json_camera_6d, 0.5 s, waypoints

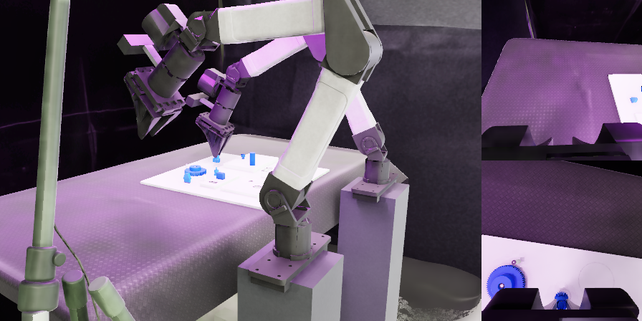R -70 -21 1412, -43 81 40, 40 -22 89, 13. L -182 -55 935, -63 54 56, 53 -23 82, 28. Camera 382, 0 -97 -25
{"right": {"position": [-0.070, -0.021, 1.412], "rotation": [-0.813, -0.536, 0.227, 0.397, -0.225, 0.890], "gripper": 0.013}, "left": {"position": [-0.182, -0.055, 0.935], "rotation": [-0.569, -0.809, 0.144, 0.529, -0.227, 0.818], "gripper": 0.028}}

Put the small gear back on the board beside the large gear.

{"right": {"position": [-0.068, -0.009, 1.417], "rotation": [-0.824, -0.514, 0.237, 0.397, -0.226, 0.890], "gripper": 0.000}, "left": {"position": [-0.182, -0.055, 0.935], "rotation": [-0.570, -0.809, 0.144, 0.529, -0.227, 0.817], "gripper": 0.027}}
